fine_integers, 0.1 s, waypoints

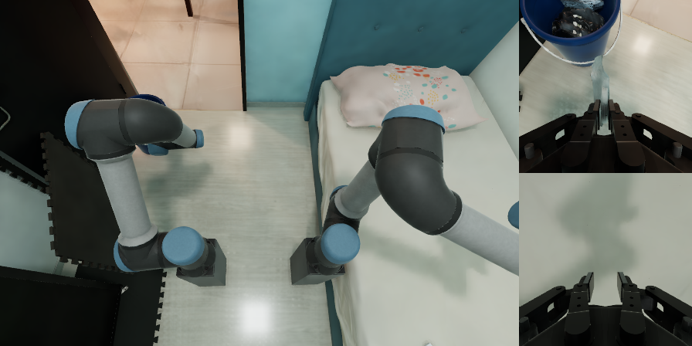R -50 -739 694, -1 1 -100, -87 -49 1, 30. L 616 470 458, 40 18 -90, 43 -90 1, 9. Camera -180 34 1493, 47 -3 -88, -2 -100 2
-4963,-73940,69365,27113,-15859,-261,3048,61612,46980,45801,-28997,-6647,-6673,895

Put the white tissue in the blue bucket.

-13842,-66788,68365,27212,-15701,-10,3044,68765,55860,43801,-29203,-6964,-5791,44
